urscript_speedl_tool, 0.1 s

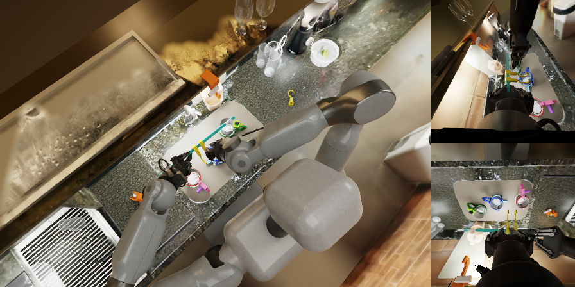R -30 968 277, -33 87 36, -73 0 -68, 21. L -107 987 257, 25 68 69, 57 47 -67, 12. Camera 1272, 0 96 29, 100 0 0

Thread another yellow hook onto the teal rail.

speedl(in_tool([0.000, 0.000, 0.000, 0.00, 0.00, 0.00]), a=5) # right
rq_move(193) # right
speedl(in_tool([-0.112, 0.016, -0.102, -0.23, -0.07, 0.02]), a=5) # left
rq_move(255) # left
